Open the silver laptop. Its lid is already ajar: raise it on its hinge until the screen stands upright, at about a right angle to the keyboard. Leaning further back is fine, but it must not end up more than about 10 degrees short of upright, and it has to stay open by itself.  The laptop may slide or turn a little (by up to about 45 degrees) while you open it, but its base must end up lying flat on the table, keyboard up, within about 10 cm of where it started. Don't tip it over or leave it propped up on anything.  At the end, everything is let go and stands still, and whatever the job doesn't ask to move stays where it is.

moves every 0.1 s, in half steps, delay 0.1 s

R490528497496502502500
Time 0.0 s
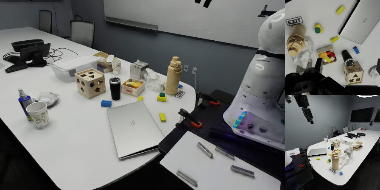C533 R559512436472596501434482427088e640454332

R477556494490502505500
R477554496491504507500
R469566495489504509500
R465572494487504511500
R459582492485506514500
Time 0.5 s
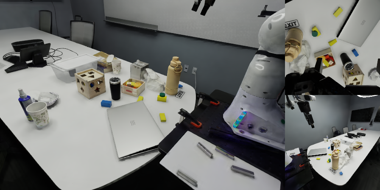C533 R557521435471596497434477429088e639452334

R465562494489504511500
R465566494489504511500
R463568494489504511500
R459580492487504513500
R467564495489502511500
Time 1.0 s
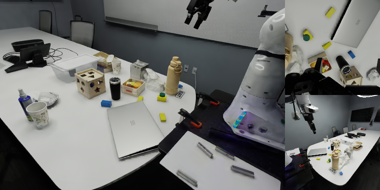C533 R551535433466594491433469433088e637449340

R467568495489502511500
R463570496489502511500
R459582494487504511500
R467566495491502509500
R468570497489502509500
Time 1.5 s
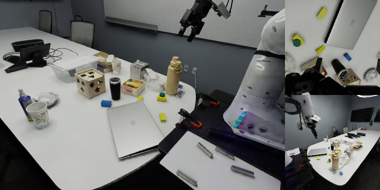C533 R546549431461591485433461437088e634445349

R466572498489502509500
R462582498489504511500
R470568499491502509500
R472572499491502507500
R468576499491504507500
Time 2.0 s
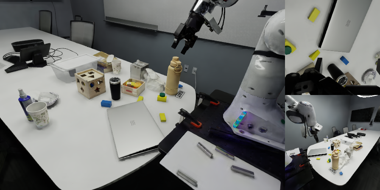C533 R540561429456587479434453442088e627442361

R464586500491504509500
R474570501492502505500
R476576502492502503500
R473578507492502505500
R465584510493504507500
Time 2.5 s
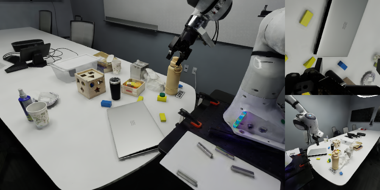C533 R535574426451583473436445447088e615439373

R474570517
R476576519498502500500
R469580515496500500500
R463588512492500505500
R474574517
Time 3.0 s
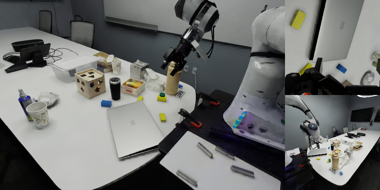C533 R529587424446578470437438453088e592440381

R474582517496498500500
R467586511496500500500
R458594506494502505500e351576534
R471578507
R473582507494500505500
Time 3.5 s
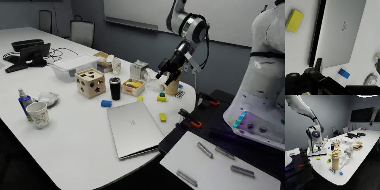C533 R524601424445577468437436456088e565449384

R469582509493502507500
R459588508491504509500
R467572510493502507500
R469574507494502505500
R469568507495502507500
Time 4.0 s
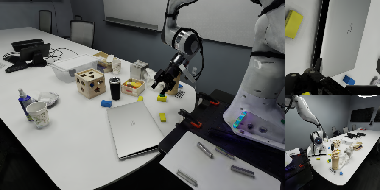C533 R520614422444574464438433459088e550460389

R466562506497502508500
R468556505497502508500
R473548507497504506500
R475540509497504506500
R479532510499502506500
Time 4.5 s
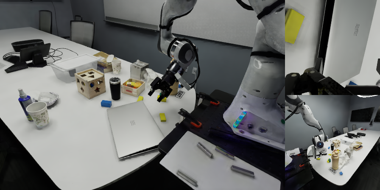C533 R516624421442573463438431462088e543469392

R481526510499502506500
R481522510499502506500
R481520508499504506500
R481520508501504506500
R483516508501504506500
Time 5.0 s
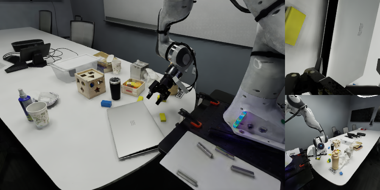C533 R514628421442572462438431462088e540473393

R485512508501502506500e504510524
R489506507501502506500
R489502511501502506500
R493500513501504506500
R493500511
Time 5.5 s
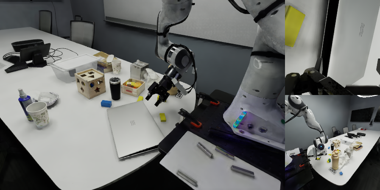C533 R513629421441571462439430463088e540475394

R493500509
R494500505
R496500502
hold
hold
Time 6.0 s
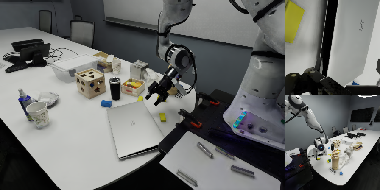C533 R512629422439570463440429463088e540476396

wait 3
R498516498
R494532497
R489548495
R489560495
R485562495
R483560496
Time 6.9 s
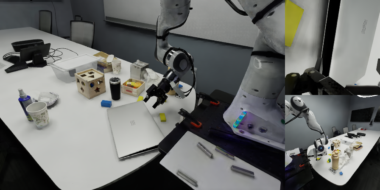C533 R510635421439570463440429463088e538479397

R479544496
R477532496
R476518499
R476510499
R476506497
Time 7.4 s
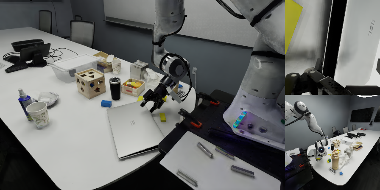C533 R505640419438569462441428463088e535484397

R477506494
R477506492
R479504492
R481498492499500494500
R483494492499500494500
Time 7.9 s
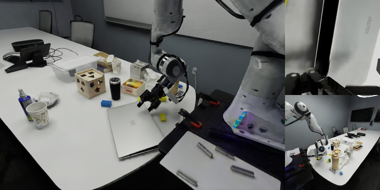C533 R501640418438569462442427463088e535484397

R487484493499502494500
R491476495499502494500
R491462495499502494500
R491450495
R487430493
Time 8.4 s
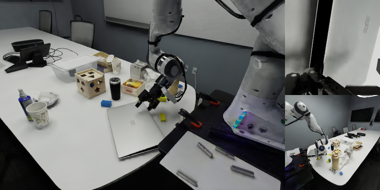C533 R499639418439570463441429463088e535483395

R483412492
R477394488
R470384485
R460376482
R449374477e560398456
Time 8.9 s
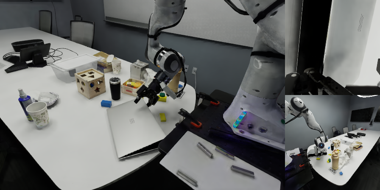C533 R497630417440571464439430463088e538475391

R437372472e561402453
R426372468
R415378461
R407386455
R402398450
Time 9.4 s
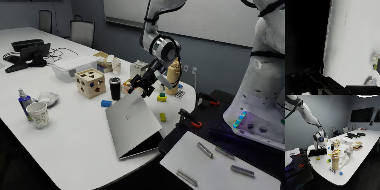C533 R487614415440571465439430463088e545464385

R400410446
R419432452
R417444452
R415450453
R425460458
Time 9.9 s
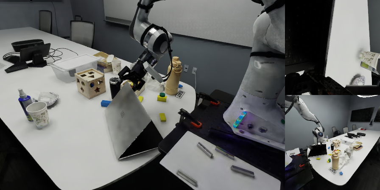C533 R474603411438571465440429463088e548459380

R417462454
R410464451
R421470456
R421476458
R427484459
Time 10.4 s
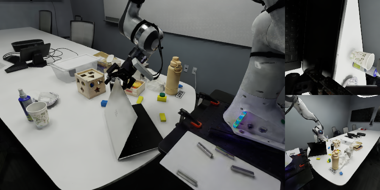C533 R461598406438570465441429463088e547459377

R432488463
R438492466
R455498473
R459500474
R463502478
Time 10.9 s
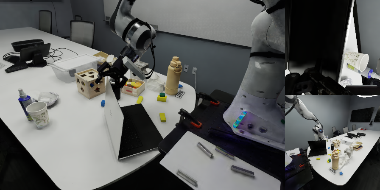C533 R453597403438569464441428464088e545460375

R465504477
R465504477499496494500
R465506477499498494500
R465506477499498494500
R468506479
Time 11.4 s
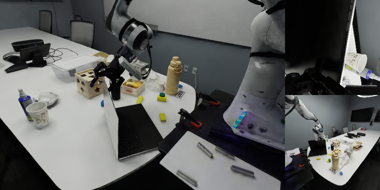C533 R450596401438569464441428464088e544461374

R474506481
R480506484
R484506486
R486506485
R489506487
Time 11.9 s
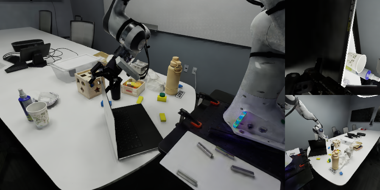C533 R447596400438570464440428464088e543462373

R493506489
R499506492
R505504493
R508504497
R508502499
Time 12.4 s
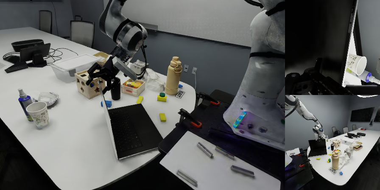C533 R445597399440571463440429463088e542463373

R508502501
R508500503
R509498505
R507498505
R507496505
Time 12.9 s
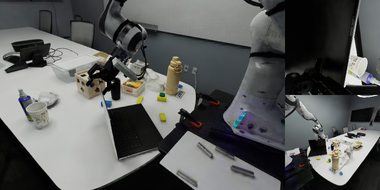C533 R446598398440571463439430463088e542463372

R506496503
R504496502
R502496500
R502496500
R502496500
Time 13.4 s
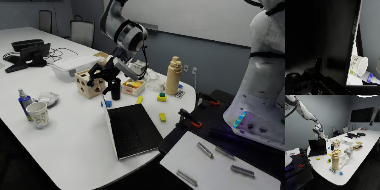C533 R446598399440571463439429464088e542463372

R502496500
R500496500
R500496500
R500494500
R500494500
R500496500
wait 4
R517480510
R532462521
R549438531
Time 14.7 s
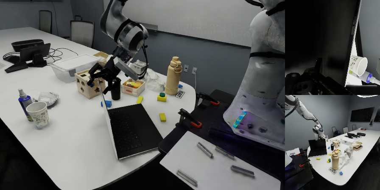C533 R448596400440571463439430463088e544461373

R562420538
R560420532
R555428526
R537452510
R522474502
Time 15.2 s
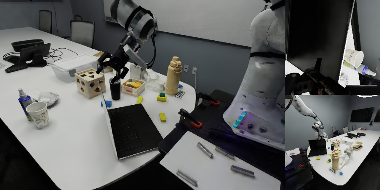C533 R457584407439571463441429461088e553454374

R510490495
R502498496
hold
R496500498
R494500501
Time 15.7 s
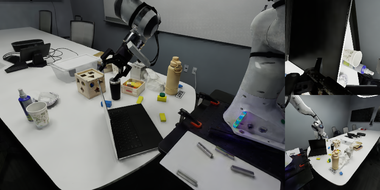C533 R459583406440570463440429463088e556451375

R494500501
R494500501
R494500501
R494500501
R494500501
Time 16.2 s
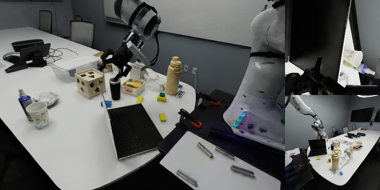C533 R459583406440570463440429464088e556451374

R496500500
hold
hold
hold
hold
R500504502
R500504502
R500504502
R500504502
R500504502
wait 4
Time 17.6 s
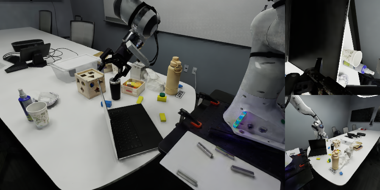C533 R458583406440571463440429464088e556451374

hold
hold
hold
hold
hold
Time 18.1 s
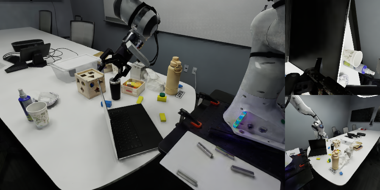C533 R459583406440571463440429464088e556452374

done
